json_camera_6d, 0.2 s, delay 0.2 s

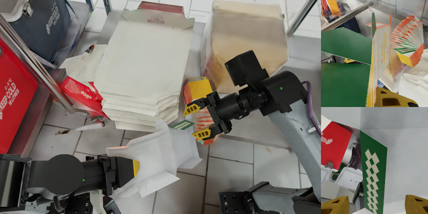R 83 43 590, -79 39 47, 41 91 -6, 45. L -58 128 491, 80 -3 60, -60 10 80, 2. Camera 875, 0 -43 -90
{"right": {"position": [0.083, 0.043, 0.590], "rotation": [0.452, -0.143, 0.881, 0.413, 0.908, -0.065], "gripper": 0.045}, "left": {"position": [-0.058, 0.128, 0.491], "rotation": [0.087, 0.994, -0.058, -0.598, 0.099, 0.796], "gripper": 0.002}}

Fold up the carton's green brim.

{"right": {"position": [0.072, 0.035, 0.607], "rotation": [0.470, -0.131, 0.873, 0.406, 0.910, -0.082], "gripper": 0.034}, "left": {"position": [-0.058, 0.128, 0.491], "rotation": [0.087, 0.995, -0.057, -0.598, 0.098, 0.795], "gripper": 0.000}}
